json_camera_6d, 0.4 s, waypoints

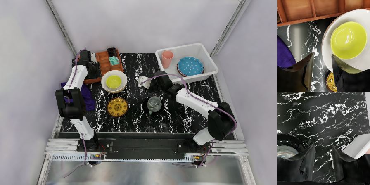R 75 -44 962, -56 -18 81, 26 -97 -4, 32. L -274 -109 1033, 11 -3 99, 98 -18 -11, 32. Camera 975, -1 -51 -86
{"right": {"position": [0.075, -0.044, 0.962], "rotation": [-0.790, -0.189, -0.583, 0.258, -0.965, -0.037], "gripper": 0.032}, "left": {"position": [-0.274, -0.109, 1.033], "rotation": [-0.185, -0.983, -0.009, 0.976, -0.183, -0.115], "gripper": 0.032}}

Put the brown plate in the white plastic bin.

{"right": {"position": [-0.045, 0.073, 0.941], "rotation": [-0.585, 0.287, -0.758, -0.168, -0.958, -0.232], "gripper": 0.033}, "left": {"position": [-0.273, -0.110, 1.033], "rotation": [-0.183, -0.983, -0.009, 0.977, -0.181, -0.116], "gripper": 0.032}}
